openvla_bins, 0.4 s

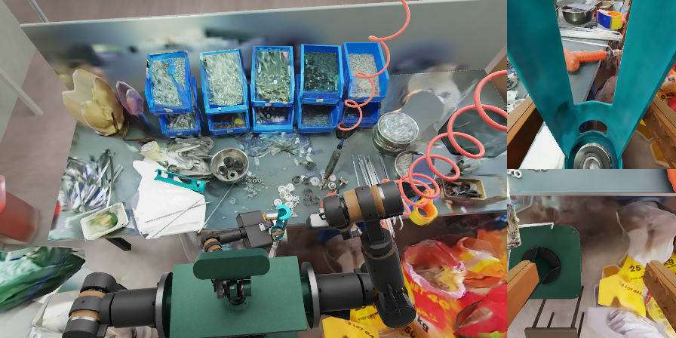R 264 222 1186, 1 36 93, 100 -7 2, 58. L 95 215 1174, 89 -11 45, 33 83 -45, 52. Camera 1305, -1 -48 -88

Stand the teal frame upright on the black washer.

128 128 128 128 128 128 203 128 131 134 128 128 128 145
